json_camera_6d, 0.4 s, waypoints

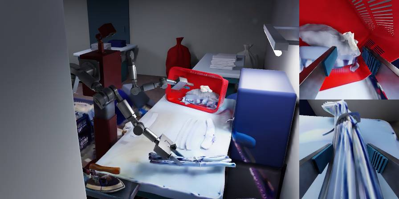R 174 343 1495, 77 64 5, -22 33 -92, 64. L 371 -121 2412, 88 17 44, 47 -43 -77, 51. Camera 899, 0 -94 -34
{"right": {"position": [0.174, 0.343, 1.495], "rotation": [0.603, -0.693, -0.395, -0.217, 0.334, -0.917], "gripper": 0.064}, "left": {"position": [0.371, -0.121, 2.412], "rotation": [-0.063, -0.885, 0.461, 0.469, -0.434, -0.769], "gripper": 0.051}}

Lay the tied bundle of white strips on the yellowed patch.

{"right": {"position": [0.168, 0.323, 1.486], "rotation": [0.600, -0.685, -0.414, -0.243, 0.337, -0.909], "gripper": 0.023}, "left": {"position": [0.371, -0.121, 2.413], "rotation": [-0.057, -0.885, 0.462, 0.471, -0.432, -0.769], "gripper": 0.051}}
